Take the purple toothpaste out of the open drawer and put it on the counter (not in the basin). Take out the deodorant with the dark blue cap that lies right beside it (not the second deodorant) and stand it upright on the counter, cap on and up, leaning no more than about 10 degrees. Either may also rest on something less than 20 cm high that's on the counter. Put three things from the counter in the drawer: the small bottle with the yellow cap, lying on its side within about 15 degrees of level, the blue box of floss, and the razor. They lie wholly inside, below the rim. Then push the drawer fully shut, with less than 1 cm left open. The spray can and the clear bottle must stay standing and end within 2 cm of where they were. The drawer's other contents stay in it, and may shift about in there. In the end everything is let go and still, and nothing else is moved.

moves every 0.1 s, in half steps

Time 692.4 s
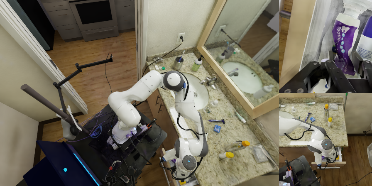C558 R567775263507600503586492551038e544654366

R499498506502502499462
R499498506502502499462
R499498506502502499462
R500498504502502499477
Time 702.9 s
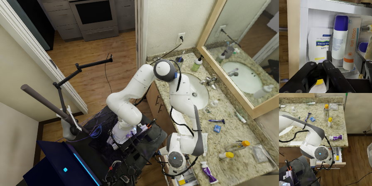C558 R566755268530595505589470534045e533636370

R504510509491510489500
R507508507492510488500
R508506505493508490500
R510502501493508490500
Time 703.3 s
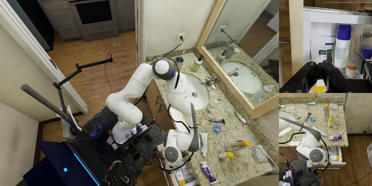C558 R563758272531595504590469532045e531637373

R512500497493506490500
R517494489493506490500
R517494489493506490500
R517494489492506488500
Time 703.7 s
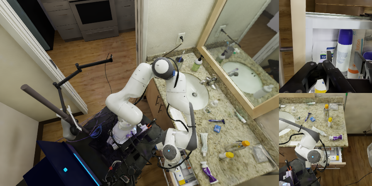C558 R562760274532595503590469531045e530637374

R516496492492506488500
R516496492492506491500
R517494489492506491500
R521490484492506491500
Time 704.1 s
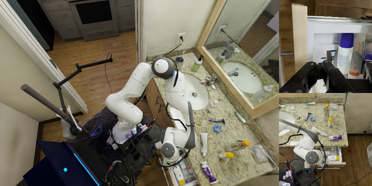C558 R561761275532595502590469531045e529637375

R521488481493506490500
R523488480495506492500
R522486479495506492500
R520488483496504493500
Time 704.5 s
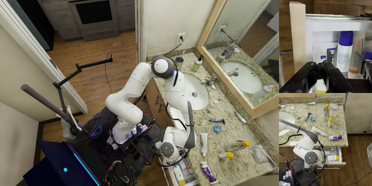C558 R562760274534594500590468530045e529637376

R518490488497502495500
R516494492
R510496493
R506498494
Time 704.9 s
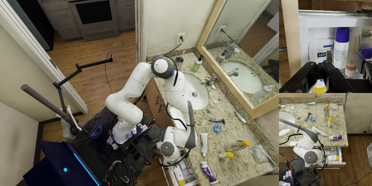C558 R564759274536593499589466530045e529636375

R501500494
R500500496
R498500497
hold
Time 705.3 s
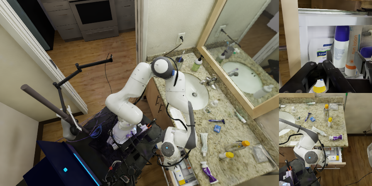C558 R564759273536593499589466530045e529636375

hold
hold
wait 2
R503506501501498497500
R507512500501498494500
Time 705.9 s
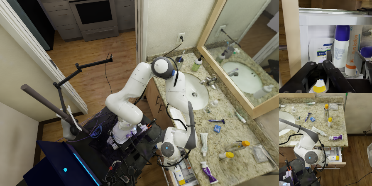C558 R564759273536593499589466530045e529636374

R515528497503498491500
R519542497506498487500
R524554496507498488500
R525558494506500491500
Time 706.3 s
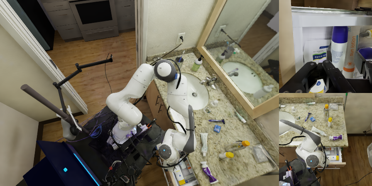C558 R567764273543590501586459530045e533637371

R523556495
R521554496
R516552499
R509550499
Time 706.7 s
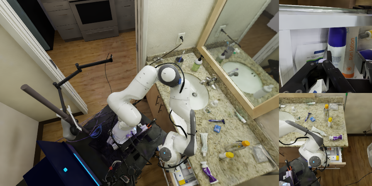C558 R572769273546589504585455529045e536639366

R501546494496500505500
R495540492495500508500
R491538489495500508500
R492538491495500508500
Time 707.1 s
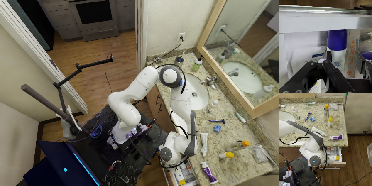C558 R574772274546589504584455529045e538641365

R495540492497500507500
R496540493497500507500
R497538492497500507500
R498536494496500505500
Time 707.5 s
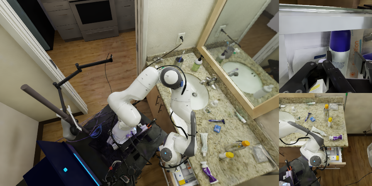C558 R574774273546589503585455529045e539643365

R500532496496498505500
R498528497496498505500
R498526497497498507500
R498524497
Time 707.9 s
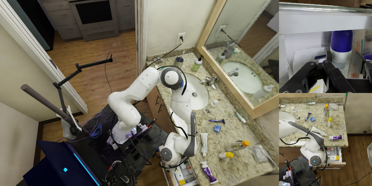C558 R574775273545589503585456529045e540644365

R497524499
R497522499
R497518499
R497510499
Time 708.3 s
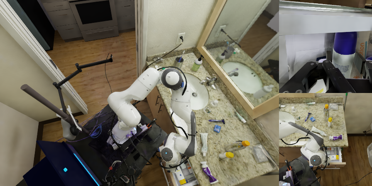C558 R574777273544590502585458531045e541647366

R497506499
R497506499
R497506499
R497506499501502502460
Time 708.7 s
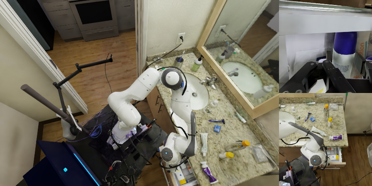C558 R574777273544590502585458531044e541647366

R497506499501502502460
R497506499501502502460
R492506498501504502465
R490506499501504502465
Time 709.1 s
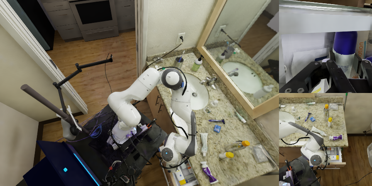C558 R575777273545590502585457531035e541647367

R490506499501504502465
R490506499
R490506499
R490506499
R490506499
R490506499
R490506499
R490506499
R490506499
R490506499
R490506499
R490506499
R490506499
R487500499
R484494498
R478480495
R471464492
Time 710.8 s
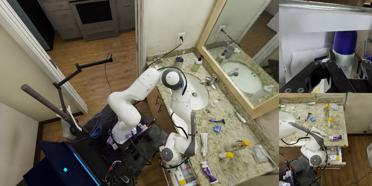C558 R575777272545589502585457531035e541647367

R460438490
R450416492
R441392500507502503490
R438378511511504502490
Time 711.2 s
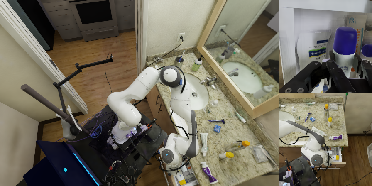C558 R572767267543590500586460532035e538645368

R447378529521506503490
R456386543533508503490
R471404554545508504490
R482420557553510504490
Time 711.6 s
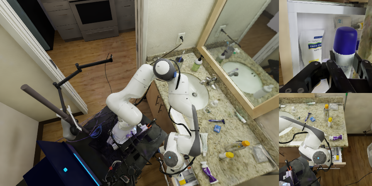C558 R568752270539592509588460526035e532636370

R493428555558510505490
R503430548558510505490
R508428542561512506490
R511424536561512506490
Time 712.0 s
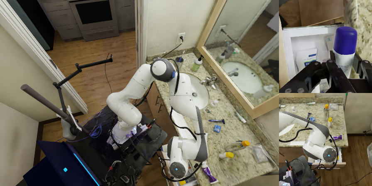C558 R569744277534589531591461512035e531629362

R511424536561512506490
R514424536559510507490
R518434546559510507490
R522442552559510507490
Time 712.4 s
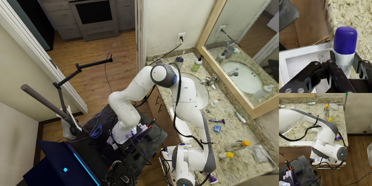C558 R572736282532579552593464497035e532626351

R526450559560508509490
R526452562560508509490
R526452559559508510490
R525450558557508511490
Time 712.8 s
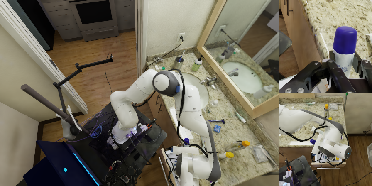C558 R578734292531564571595472485035e534626341

R525448558557508511490
R525446558557508511490
R529448555556508509490
R533450555556510509490
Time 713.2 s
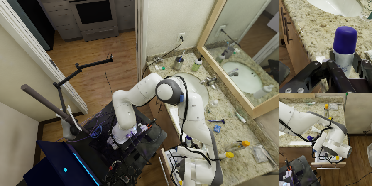C558 R582730301529544585596483476035e537628333

R534456552556512509490
R533462550554510510490
R520472530539508508490
R514486522530506509490
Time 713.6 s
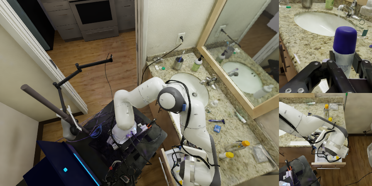C558 R587727309531524592595493470035e539631327

R512494518527506509490
R509502513522504508490
R504508507516504506490
R500510500510502505490
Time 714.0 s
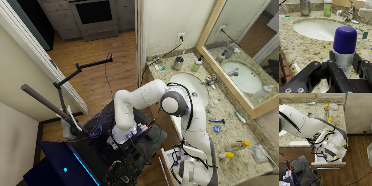C558 R589730312532516593595498468035e541635325

R500506496508502505490
R498502494505502504490
R498500494
R497496492
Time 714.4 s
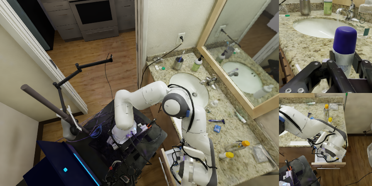C558 R589733312531516594595499468035e543637324

R498494494
R497498492
R496498493
R496498493
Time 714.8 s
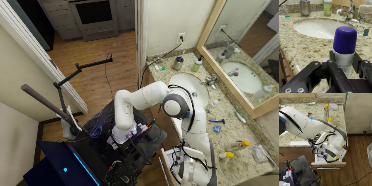C558 R589733312532515594595500468035e543638324

R496498493
R497498495
R497498495
R497498495
R497498495
R498498497
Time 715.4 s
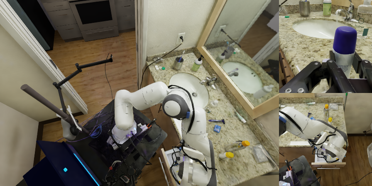C558 R589733311532515594595500467035e543638323

hold
hold
R499498503
R499498503
R499498503500500500537
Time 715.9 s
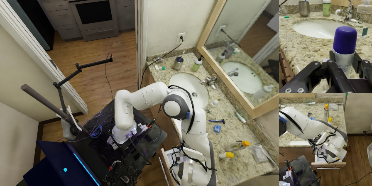C558 R589733311533514593594500467035e543638323

R499498503500500500537
R499498503500500500537
R499498503500500500530
R498498501499500498517
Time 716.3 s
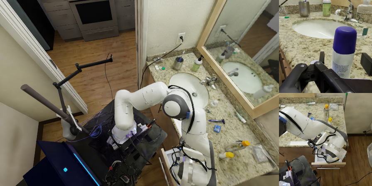C558 R589733311532514593594501467069e543638323

R498498501499500498505
R498496501
R498496501
R498496501
R498496501
R498496501
R498496501
R498496501
R498496501
R497498502
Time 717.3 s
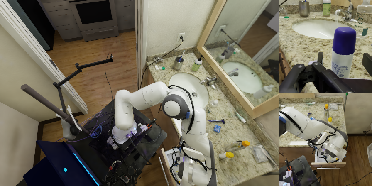C558 R589733311533514593594500467071e543638323

hold
R497500502
hold
hold
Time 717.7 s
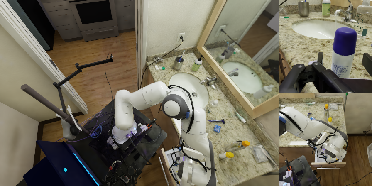C558 R589733311533514593594500467071e542637323

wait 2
R496498493
R493496485
R488488460
R484480439
R492476414498502501500
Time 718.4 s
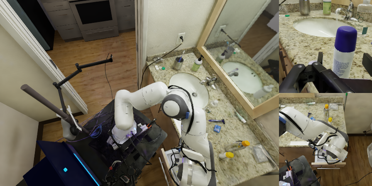C558 R587732307533516593594500467071e542637321

R502474399
R509478406499500503500
R524484408497498507500
R536492412497498509500
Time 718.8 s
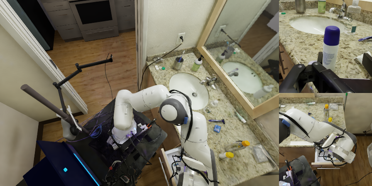C558 R588728294536519591593497464071e541637315

R546500413493498512500
R559508414491498513500
R566514414491498513500
R576518415491500513500
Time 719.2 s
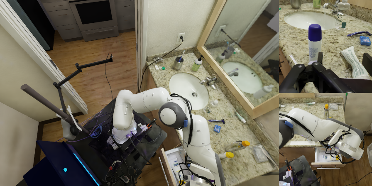C558 R595725283536525590593497463071e540639311

R561522437495500510500
R566524441495500510500
R573526443495500510500
R584524439493502512500
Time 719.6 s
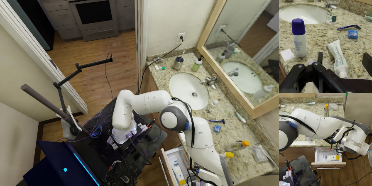C558 R604724274537532587592497462071e541642307

R568522451497500509500
R573522455497500509494
R580524458497500509494
R589524457498502511494
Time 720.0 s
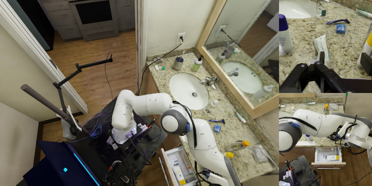C558 R614723267538538584592497460065e542646305

R575524468499500510500
R569526477501498509500
R561528484503498508500
R558530486503500508500
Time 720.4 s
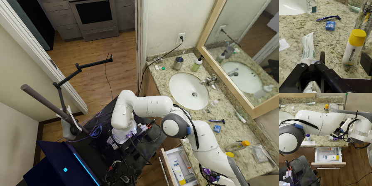C558 R623722263538542582591497459065e542650302

R551530491503500508500
R543530493504498507500
R537528498506498506500
R529530500508498505500
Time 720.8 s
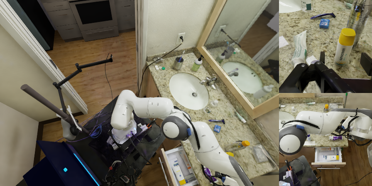C558 R628722261538545581591497459065e543652300

R527530502508498505500
R525530503508498505500
R528530503506498506500
R529528505507500507500
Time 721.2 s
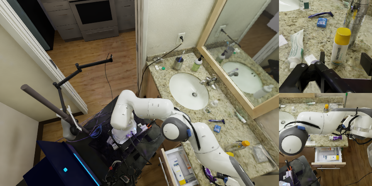C558 R630722260538546580591496459065e543654299

R526530507509498506500
R520530509510498505500
R514532510509498503500
R511532510509498503500
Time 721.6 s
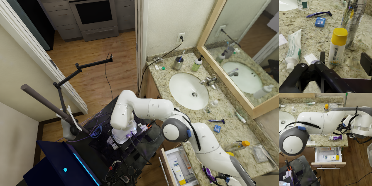C558 R632722259538547580591497458065e543655298

R511530510509498503500
R511530510509498503500
R507528510509498503500
R504522509507496503500
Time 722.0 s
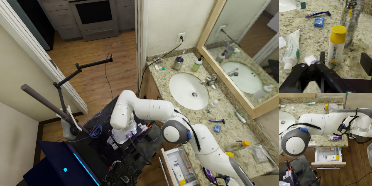C558 R633725260538545581591499458065e543658297

R500510507504496502500
R499498503
R501490502
R500488500
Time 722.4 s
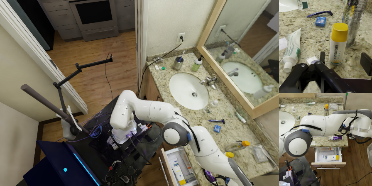C558 R633727261536544582591500460065e543660296

R498492501
R497496499
R496496500
R496496500
R496496500
R496496500
R497498502
R497498502
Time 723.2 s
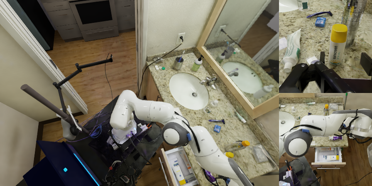C558 R633726260536544582591500459065e543660296

hold
R500500504
R500502504
R500502504
